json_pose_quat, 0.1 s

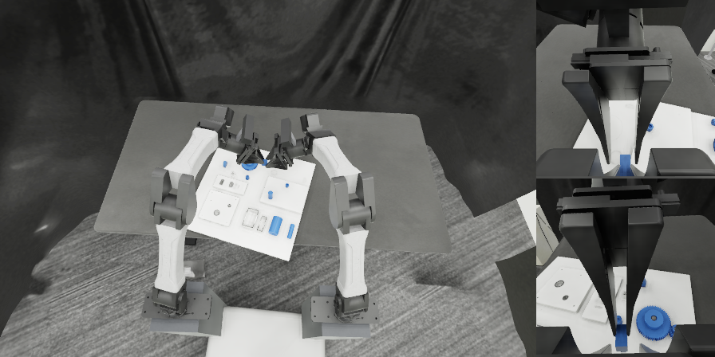R 454 -14 98, 0 92 -40, 100 -2 -3, 30. L 452 15 112, -1 -89 -46, -100 1 1, 9. Camera -92 -14 961, 49 0 -87, 2 -100 1
{"right": {"position": [0.454, -0.014, 0.098], "rotation": [0.396, -0.602, -0.579, -0.382], "gripper": 0.030}, "left": {"position": [0.452, 0.015, 0.112], "rotation": [0.371, 0.603, -0.607, 0.361], "gripper": 0.009}}

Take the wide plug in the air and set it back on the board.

{"right": {"position": [0.451, -0.011, 0.106], "rotation": [0.393, -0.599, -0.583, -0.384]}, "left": {"gripper": 0.000}}
